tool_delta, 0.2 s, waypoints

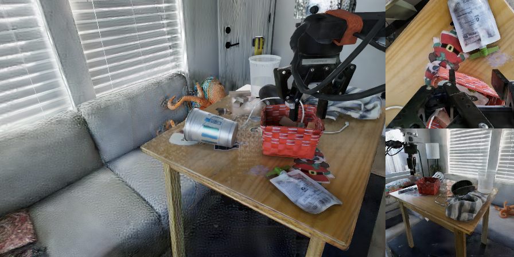R 208 211 417, -1 100 -8, -100 -2 -8, 51. Camera 346, -4 48 88, 100 7 0

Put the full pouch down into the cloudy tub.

R453503491501504519479
